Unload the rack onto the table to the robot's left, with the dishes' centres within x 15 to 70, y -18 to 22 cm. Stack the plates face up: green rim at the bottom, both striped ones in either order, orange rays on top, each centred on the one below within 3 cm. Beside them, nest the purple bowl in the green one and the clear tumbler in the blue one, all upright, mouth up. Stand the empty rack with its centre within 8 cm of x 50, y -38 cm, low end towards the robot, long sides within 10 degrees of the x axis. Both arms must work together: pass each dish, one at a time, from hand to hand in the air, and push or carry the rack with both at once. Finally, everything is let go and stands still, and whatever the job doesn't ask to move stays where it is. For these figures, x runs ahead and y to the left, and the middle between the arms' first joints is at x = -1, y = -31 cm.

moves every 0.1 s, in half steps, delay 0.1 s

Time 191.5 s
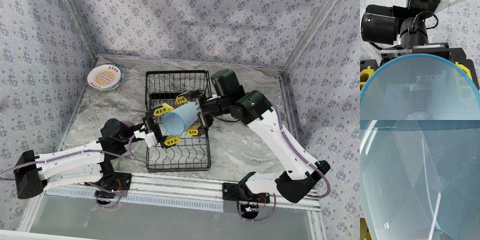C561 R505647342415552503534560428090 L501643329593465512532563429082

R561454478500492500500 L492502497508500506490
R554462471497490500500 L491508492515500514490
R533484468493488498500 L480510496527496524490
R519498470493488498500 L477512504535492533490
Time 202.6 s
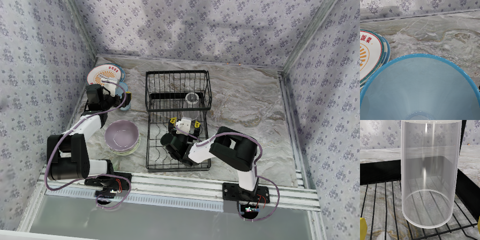C561 R508706371524521595597497476090 L431702400524543587597498474082

R506496564510510502500 L499526514
R499488562512508505500 L501504516508500500490
R501486558512508505500 L501504510
R500484557512508505500 L500506508
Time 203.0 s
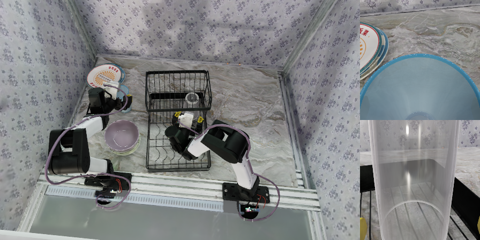C561 R512708380532517593595497468090 L431704401524542588597499474082

R501486555511508503500 L500506508500500500514
R501488552513508502500 L501508507500500500511
R498488537510504502500 L500508506500500500509
R496486522507500502500 L500508503
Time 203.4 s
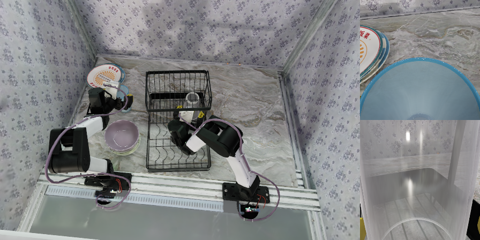C561 R514709388537513592593498463090 L430704402524540589597500474092

R494484511 L494500481
R492486509 L490490461
R492488509 L488484447
R491490508 L486480443
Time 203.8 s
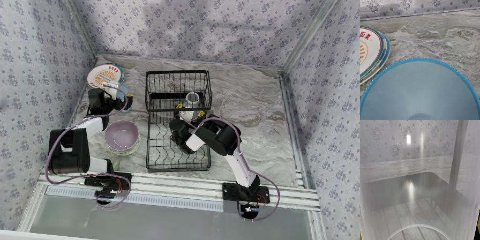C561 R514708388537512592593499462090 L429701400523538590597500475092

R491492508 L490492447492504500500
R491494505 L496508453489506499500
R493496504 L501518456486508499500
R494500502 L502518460487508501500
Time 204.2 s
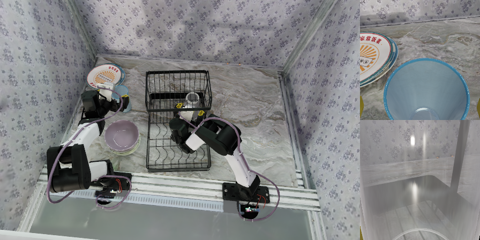C561 R514707389538511592593499462090 L427697395522537590597500476092

R494500502 L502514463490506501500
R494500502 L502510463490506501500
R496500501 L501510465490506501500
L501508465490506501500
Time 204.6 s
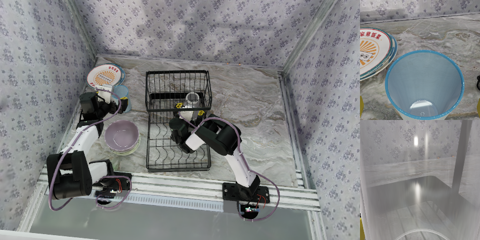C561 R513707389537511592593500463090 L427696392522538590597499476092

L502512469491506502500
R499500499500500500474 L504514475493506501500
R500500500500500500474 L505516479492506500500
R500500500500500500486 L505518482492506500500
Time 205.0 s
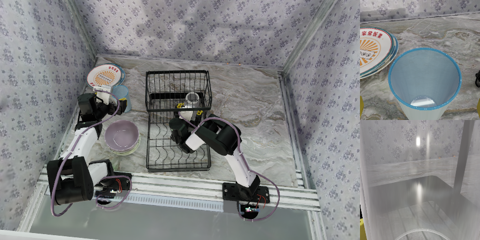C561 R513707389536511592593500463076 L426696390522538590597500476092

R500500500500500500488 L505514482493506501500
R500500500500500500488 L505512485493506501500
R500500500500500500488 L504512486494506500500
L505508490
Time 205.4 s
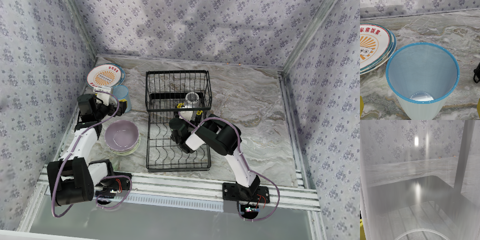C561 R513707389536511592593500463076 L426697389524540588597499474092

L503506495
hold
hold
hold
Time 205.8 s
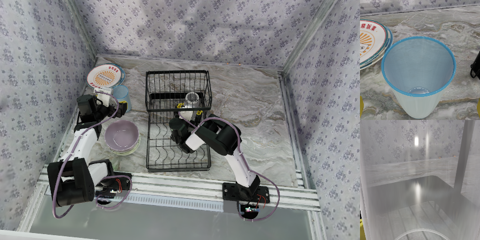C561 R513707389536511592593500463076 L427698388525541588596498473092

hold
R497492481 L512482487508506500500
R494484463499500501490 L526466475514512501500
R493480442494502502490 L539450460523520501500
R492480422491502502490 L551444455528526502500
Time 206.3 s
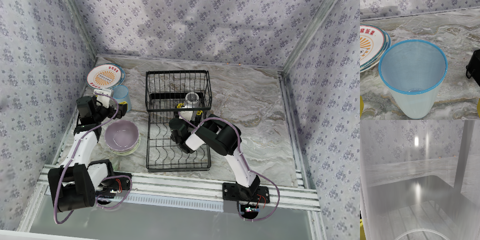C561 R512707387536512593593500464077 L429693385528535589595501470092

R499480426493504501490 L545460460521524500500
R506482420493504501490 L552464459520528501500
R515486412493504501490 L555462456521530503500
R517486420494504500490 L549470462518526502500
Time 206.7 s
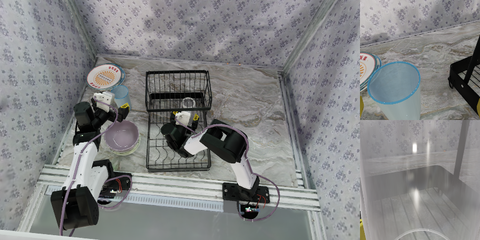C561 R507706377531518593595500468077 L436685378539522589591508459092

R518480415496500498490 L549468459520526501500
R522478411495498497490 L549470459520526501500
R522472416497498497490 L546472462517526501500
R518462412496492498490 L546470462518526502500
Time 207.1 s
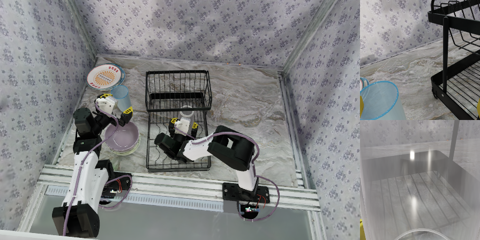C561 R505706365525525594597500474077 L443679371550511586584515449092

R516456413496490498490 L546466459521526503500
R513450419494488500490 L546470459518526502500
R509442417490486501490 L544470456521526503500
R509436420484486501490 L545466454523526501500
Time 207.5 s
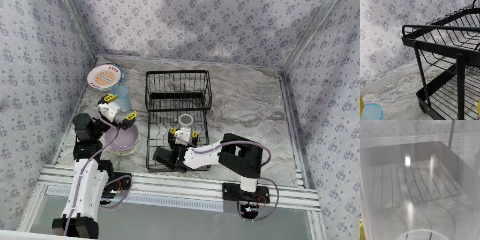C561 R504703352516531594599501483077 L450673365561502579577523440092

R511436426484488501490 L541468456521524503500
R512442436478490506490 L544462450525528501500
R516450446475492511490 L544456445528530502500
R518460463481496509490 L537462454524524500500
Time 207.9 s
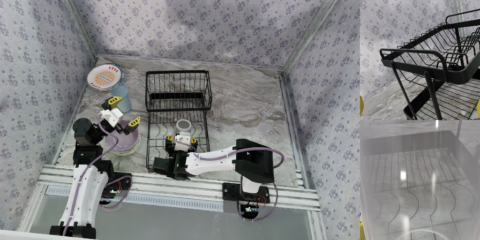C561 R501697342506544590599506491077 L456668357572494569567531433092

R514462471479498516490 L537458448527526500500
R508466476476500521490 L537456443530526500500
R508466482482502519490 L530464452526522499500
R507460483480502523490 L530460447526524499500
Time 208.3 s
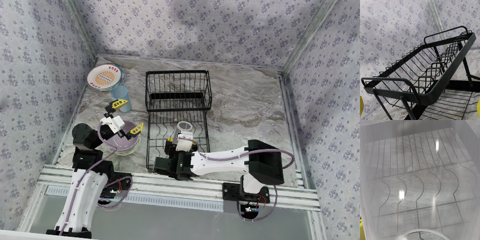C561 R500695339499556583598515491077 L463662347582486556556540428092

R508460485476502524490 L530460444528526499500
R512462487480502520490 L524464452523522498500
R512456489477504523490 L525460443527524497500
R512456489474504525490 L524456436529526496500
